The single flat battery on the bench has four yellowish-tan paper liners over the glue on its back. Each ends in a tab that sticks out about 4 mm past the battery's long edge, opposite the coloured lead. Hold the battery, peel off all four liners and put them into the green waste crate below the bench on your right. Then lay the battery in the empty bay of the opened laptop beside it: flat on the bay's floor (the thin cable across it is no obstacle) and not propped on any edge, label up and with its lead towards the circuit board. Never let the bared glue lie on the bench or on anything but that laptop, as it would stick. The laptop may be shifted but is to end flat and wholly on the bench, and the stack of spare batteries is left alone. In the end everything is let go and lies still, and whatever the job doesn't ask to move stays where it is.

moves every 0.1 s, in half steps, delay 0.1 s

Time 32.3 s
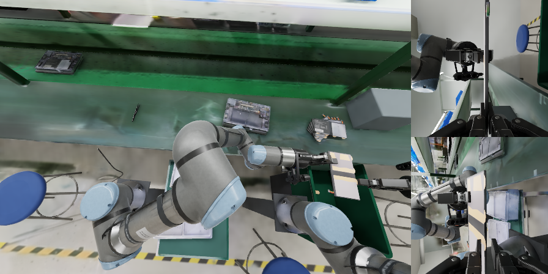C569 R644637258407533516533594495017 L630636277600501491500600500005

R494490502
R498486500
R498480500
R500478500
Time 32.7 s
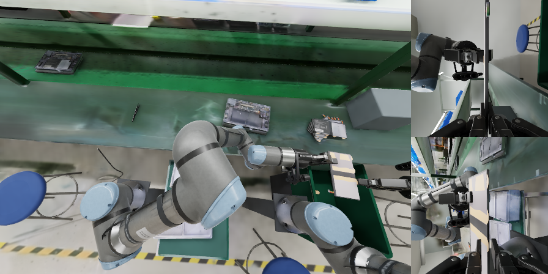C569 R643636258407533516533594495017 L630636277600501491500600500005

R500474500
R496478502
R492480502
R486486504
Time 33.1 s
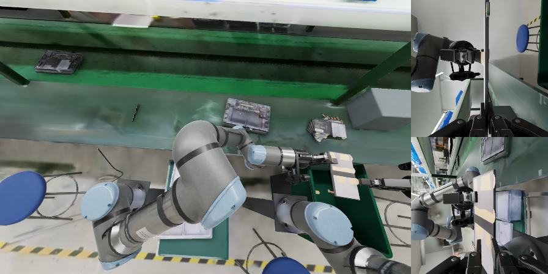C569 R643633258407533516533594495017 L630636277600501491500600500005

R482492505
R482498503
R484500503
R490504502500500500483
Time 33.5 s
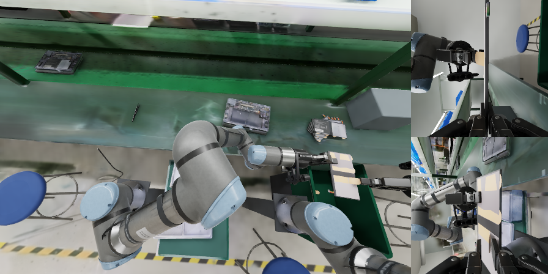C569 R642632259407533516533594495017 L630636277600501491500600500005

R496508502500500500483
R498506500500500500483
R500504500
hold
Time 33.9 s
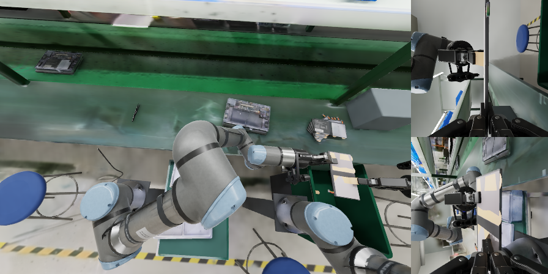C569 R641633259407533516533594495003 L630636277600501491500600500005

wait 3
R498492500
R498482500
R492474500
R488466502
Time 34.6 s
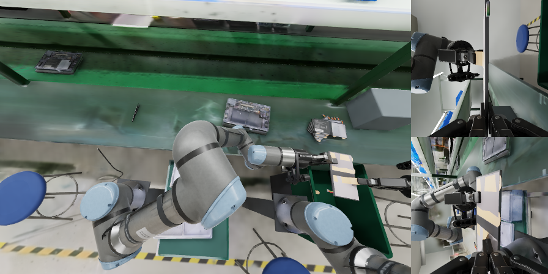C569 R641632259407533516532594495002 L630636277600501491500600500005

R478460505
R472458507
R474446507
R478434505
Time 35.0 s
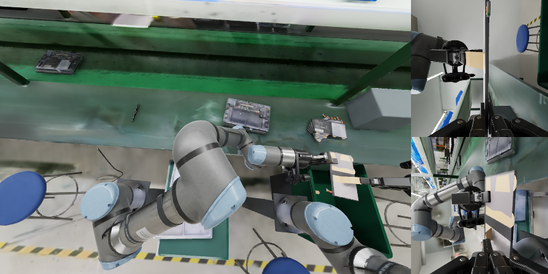C569 R638628259407533516532594495001 L630636277600501491500600500005

R516432499
R556434492
R611460482
R655486473500498498499
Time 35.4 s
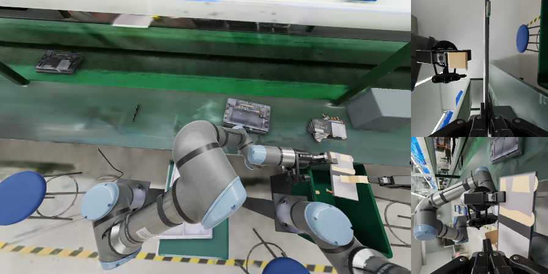C569 R638621259407533516532594495001 L630636277600501491500600500005

R669532470498498488499
R669572466497498480499
R647624467495496466499
R627664470494496454499
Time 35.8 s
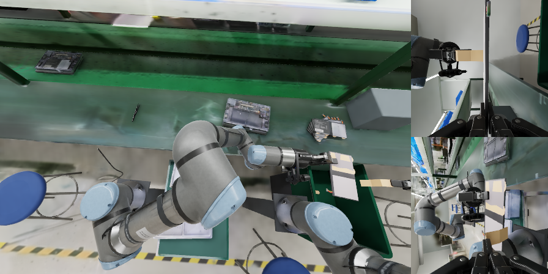C569 R658623256408536515536593494001 L630636277600501491500600500005

R607692472494494446499
R595710473492494440499
R587720475492494438499
R585724475492494436499
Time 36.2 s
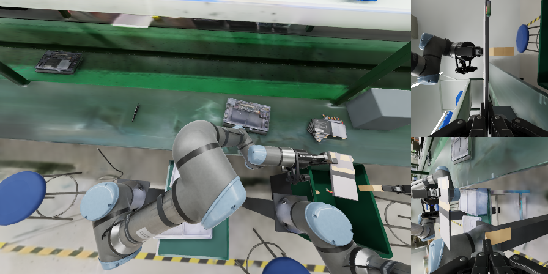C569 R672645252418555512555583493001 L630636277600501491500600500005

R581726477492496438499
R577726477492496438499
R571726478492496442499
R565728478492496444499
